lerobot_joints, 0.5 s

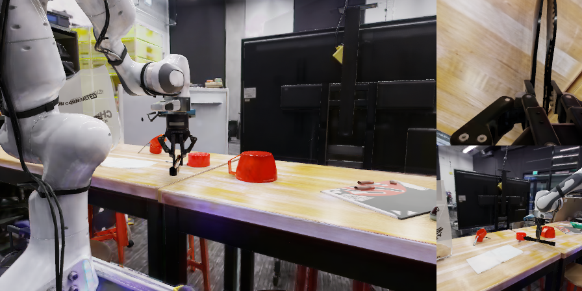R joints 4 -18 -6 -145 -2 129 151, 429 -10 45, 0 1 -100, 48 -88 0, 22. Camera -390 -576 243, 88 45 -14, 45 -89 1
{"j1.pos": 4.2, "j2.pos": -17.5, "j3.pos": -5.6, "j4.pos": -145.5, "j5.pos": -2.4, "j6.pos": 128.8, "j7.pos": 151.4, "grip.pos": 25}

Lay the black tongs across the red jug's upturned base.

{"j1.pos": -0.6, "j2.pos": -15.3, "j3.pos": -12.1, "j4.pos": -129.9, "j5.pos": -4.0, "j6.pos": 115.5, "j7.pos": 139.9, "grip.pos": 0}
